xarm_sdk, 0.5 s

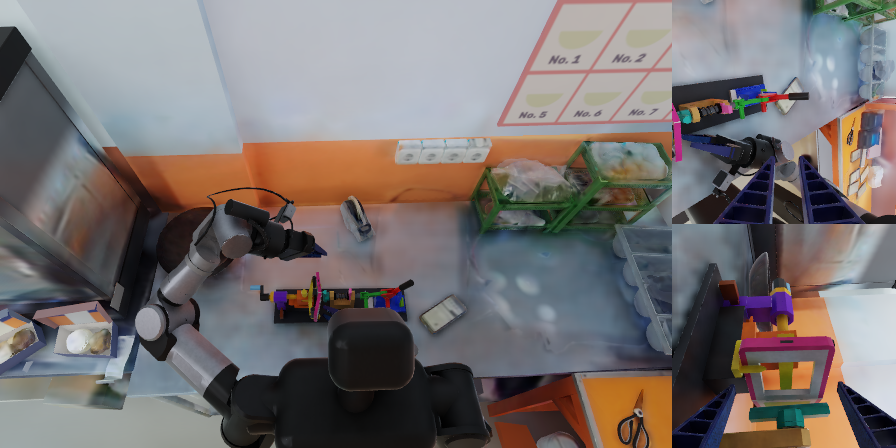R 317 57 92, 51 86 4, -1 -4 100, 83. L 373 60 406, 16 -71 -69, -13 -71 70, 21. Camera -100 49 1320, 53 -3 -85, -5 -100 1
right.set_servo_cartesian([317.0, 56.7, 92.0, 87.5, -0.6, 149.5])
right.set_gripper_position(684)
left.set_servo_cartesian([373.3, 59.7, 405.7, 134.6, -11.9, 1.3])
left.set_gripper_position(172)

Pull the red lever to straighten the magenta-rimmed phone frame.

right.set_servo_cartesian([262.5, -20.4, 100.8, 88.8, 5.1, 152.1])
right.set_gripper_position(650)
left.set_servo_cartesian([373.1, 88.2, 417.5, 134.6, -11.8, 1.7])
left.set_gripper_position(177)
